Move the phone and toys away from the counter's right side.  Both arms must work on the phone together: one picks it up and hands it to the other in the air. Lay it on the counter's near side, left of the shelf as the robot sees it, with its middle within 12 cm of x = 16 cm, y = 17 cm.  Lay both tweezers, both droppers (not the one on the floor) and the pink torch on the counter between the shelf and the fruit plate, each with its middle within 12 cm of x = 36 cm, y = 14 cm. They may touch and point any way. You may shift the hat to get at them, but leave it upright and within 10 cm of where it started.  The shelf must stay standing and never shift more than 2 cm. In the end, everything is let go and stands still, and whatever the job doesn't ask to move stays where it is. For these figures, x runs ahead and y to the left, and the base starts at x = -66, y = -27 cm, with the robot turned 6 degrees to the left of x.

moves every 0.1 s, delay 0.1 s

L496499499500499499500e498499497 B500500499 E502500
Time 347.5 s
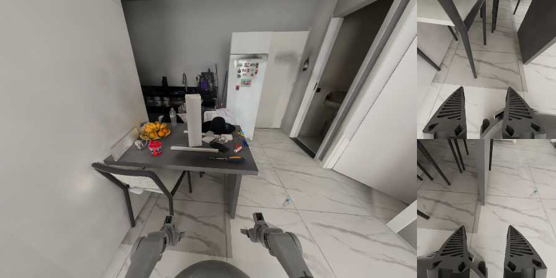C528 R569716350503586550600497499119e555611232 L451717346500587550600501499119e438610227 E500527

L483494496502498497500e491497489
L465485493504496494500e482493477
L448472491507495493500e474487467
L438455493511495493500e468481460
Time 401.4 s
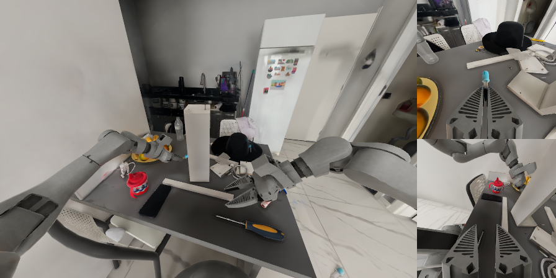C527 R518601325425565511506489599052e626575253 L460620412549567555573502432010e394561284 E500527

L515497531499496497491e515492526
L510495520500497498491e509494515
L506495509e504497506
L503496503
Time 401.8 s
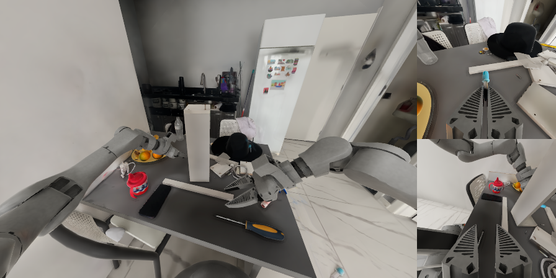C527 R518601325425565511506489599052e626575253 L463620420548567557576500435010e398559293 E500527

L502498502
L502498501
L503498501
L502499501
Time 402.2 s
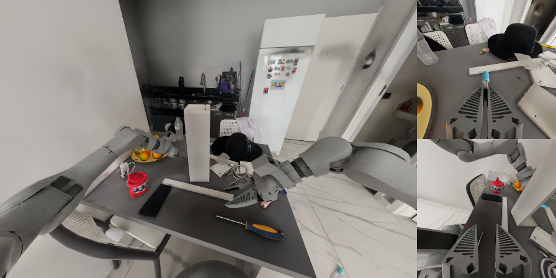C527 R518601325425565511506489599052e626575253 L463620420548567557576500435010e398558293 E500527

hold
hold
hold
L500507501e501503499
L501521501e503508499
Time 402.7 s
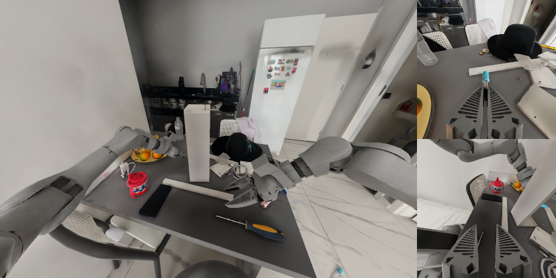C527 R518601325425565511506489599052e626575253 L464620421548566557576500435010e399559293 E500527

L500527499e503510498
L498520498e501507498
L497508499
L497504500
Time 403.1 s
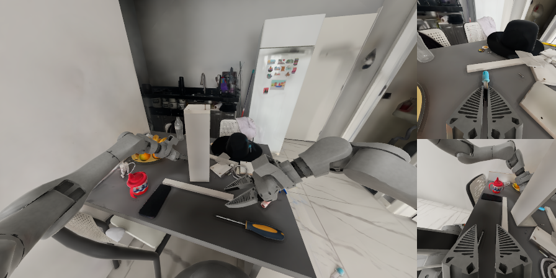C527 R518601325425565511506489599052e626575253 L465626421549566557576499435010e400561293 E500527

L497503500
L498503500
L498503500
L499503499
L499502499
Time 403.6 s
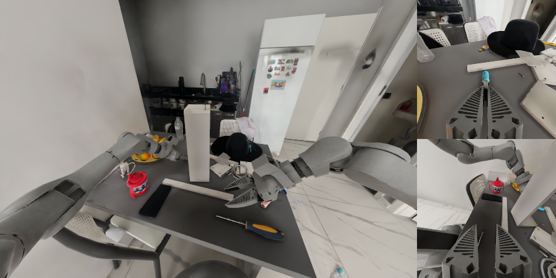C527 R518601325425565511506489599052e626575253 L464626421549566557576500435010e400561293 E500527

hold
hold
hold
L499499500500500500537
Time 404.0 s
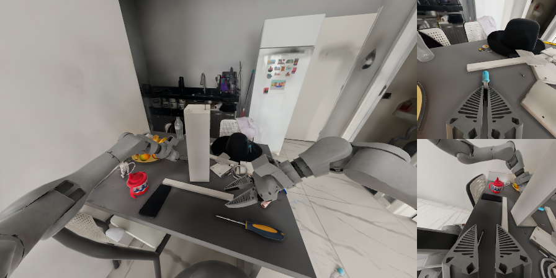C527 R518601325425565511506489599052e626575253 L464627421549566557576500435010e400561293 E500527

L499499500500500500537
L497494498500500500527
L496489496500500500505
L496486494
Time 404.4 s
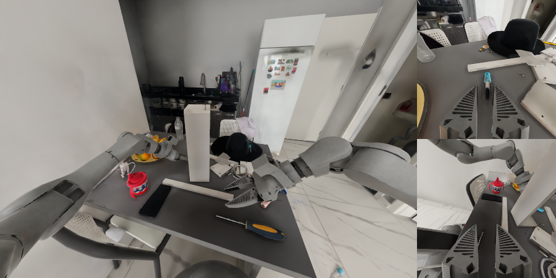C527 R518601325425565511506489599052e626575253 L463625420548566557576501435044e399560292 E500527

L497487493
L497487493
L497487493
L498487493
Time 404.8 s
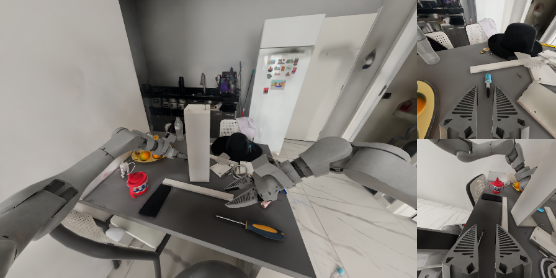C527 R518601325425565511506489599052e626575253 L461620419548566558576501436045e397559291 E500527

L499491494
L501496497
L502499498
L502499498
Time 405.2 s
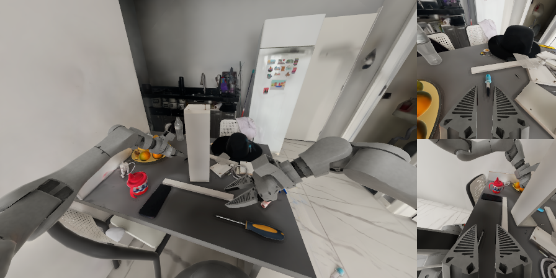C527 R518601325425565511506489599052e626575253 L460617417548566557576501435045e396558290 E500527

L502499498
L502499498
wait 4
R504500509500502501500e499501500
R515500532500509501500e499502504
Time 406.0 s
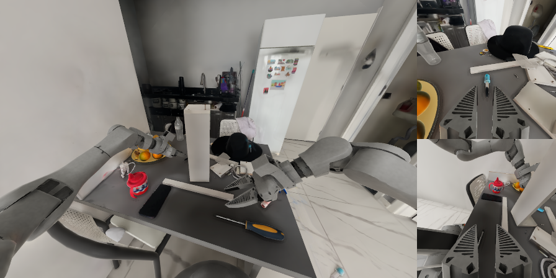C527 R519601325425565512506489599052e626575253 L461617417548566557576500435045e395558290 E500527

R531501563499517502500e497502509
R550504587498525502500e496503514
R571505603498531502500e495502518
R588509605497534502500e495502520
